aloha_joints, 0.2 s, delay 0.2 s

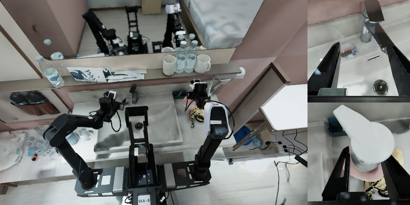R joints -3 83 -58 -4 -2 1, 429 -355 239, 76 -6 -64, -8 -100 1, 36. L joints -42 86 -45 -36 22 5, 392 127 271, 88 -32 -35, -34 -94 0, 60. Camera -195 -47 1055, 57 -4 -82, -7 -100 0
[-0.728, 1.493, -0.790, -0.631, 0.387, 0.079, 0.57, -0.057, 1.455, -1.010, -0.073, -0.032, 0.017, 0.34]

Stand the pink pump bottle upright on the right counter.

[-0.728, 1.493, -0.790, -0.631, 0.387, 0.079, 0.57, -0.431, 1.146, -0.776, -0.071, 0.271, -0.058, 0.00]
